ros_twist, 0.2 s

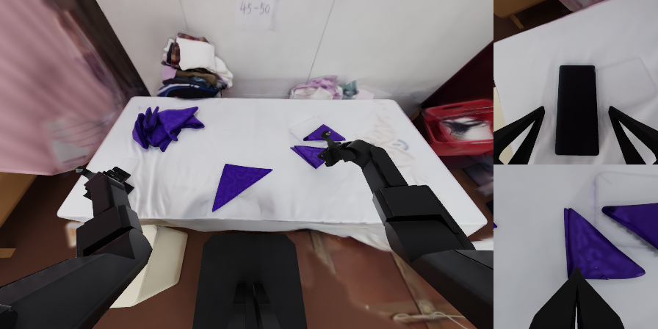R 595 -325 66, 40 27 -87, 57 -82 1, 0. L 458 616 34, 25 52 -82, 90 -44 0, 99. Base. Camera 218 22 645, 50 0 -87, 0 -100 0

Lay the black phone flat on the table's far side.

right_twist: {linear: {x: 0.000, y: 0.000, z: 0.000}, angular: {x: 0.00, y: 0.00, z: 0.00}}
right_gripper: {position: 0.000}
left_twist: {linear: {x: 0.005, y: 0.001, z: -0.027}, angular: {x: 0.00, y: 0.00, z: 0.00}}
left_gripper: {position: 0.099}
cmd_vel: {linear: {x: 0.000, y: 0.000}, angular: {z: 0.00}}
